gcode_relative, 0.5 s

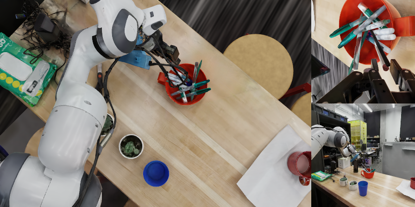R 737 74 107, 11 -65 -75, -15 74 -66, 26. Camera 498 -44 1159, 9 7 -99, 63 -78 0

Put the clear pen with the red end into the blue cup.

G91 G1 X-0.4 Y-0.3 Z0.1 A0.0 B0.0 C0.0 S0.4
